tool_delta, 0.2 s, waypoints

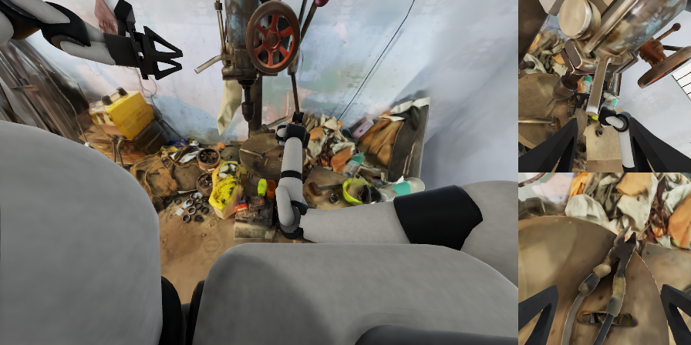R 172 402 612, 28 60 75, 94 -1 -34, 89. L -220 69 491, 83 21 51, 50 -68 -54, 44. Base. Camera 756, 0 72 69, 100 0 0

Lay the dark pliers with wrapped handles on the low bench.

R497499508500500501501 L500500500500500500501 B500500500
